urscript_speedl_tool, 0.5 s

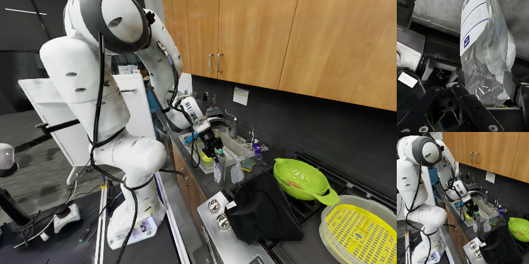R 93 462 564, 46 80 -37, 63 0 78, 53. Camera 760, -2 47 88, 100 4 0

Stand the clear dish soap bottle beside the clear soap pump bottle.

speedl(in_tool([-0.002, 0.000, -0.001, 0.01, 0.00, -0.01]), a=5)
rq_move(1)
